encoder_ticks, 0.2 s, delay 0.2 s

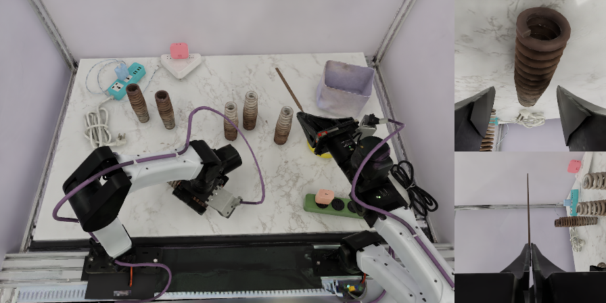R joints 20 40 30 8 -2 90, 273 -155 301, 92 39 -1, -1 0 -100, 3. L joints -54 96 60 -57 -12 69, 205 137 53, 12 16 -98, -84 55 -2, 75. Camera -184 15 936, 49 1 -87, 2 -100 -1
2271,2498,2393,2137,2026,3073,3,1438,3139,2733,1394,1915,2835,75

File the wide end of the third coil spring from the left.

2271,2498,2393,2137,2026,3073,0,1543,3157,2845,1306,1997,2335,76
